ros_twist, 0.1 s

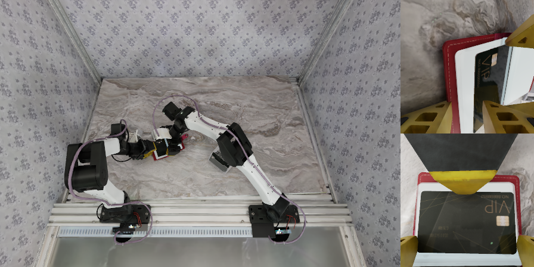R 307 162 24, -21 53 -82, 93 37 0, 84. L 281 221 20, 28 -66 -70, 26 -65 72, 23. Camera -167 -1 955, 50 0 -87, 0 -100 0

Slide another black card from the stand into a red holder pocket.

right_twist: {linear: {x: 0.000, y: 0.000, z: 0.000}, angular: {x: 0.00, y: 0.00, z: 0.00}}
right_gripper: {position: 0.083}
left_twist: {linear: {x: 0.000, y: 0.000, z: 0.000}, angular: {x: 0.00, y: 0.00, z: 0.00}}
left_gripper: {position: 0.023}
